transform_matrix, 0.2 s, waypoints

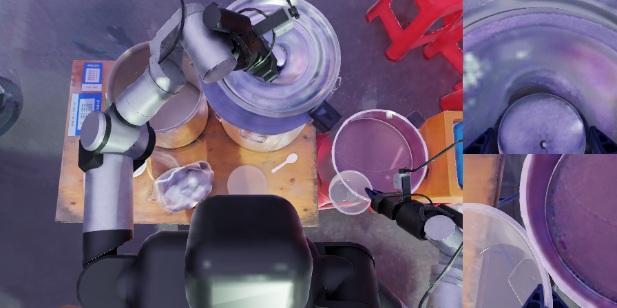R 200 -446 112, 54 33 -78, 12 -94 -32, 3. L 499 -108 433, 33 -57 -75, -88 -47 -3, 71. Camera 126 -6 1151, 18 0 -98, 0 -100 0
right matrix: 0.834 0.120 0.538 0.200 -0.078 -0.941 0.330 -0.446 0.546 -0.318 -0.776 0.112; gripper: 0.003
left matrix: 0.330 -0.884 0.330 0.499 -0.675 -0.466 -0.572 -0.108 0.660 -0.034 -0.750 0.433; gripper: 0.071

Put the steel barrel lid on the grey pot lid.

right matrix: 0.834 0.119 0.538 0.200 -0.078 -0.941 0.329 -0.446 0.546 -0.316 -0.776 0.111; gripper: 0.000
left matrix: 0.332 -0.885 0.326 0.499 -0.676 -0.464 -0.573 -0.108 0.658 -0.030 -0.752 0.463; gripper: 0.096
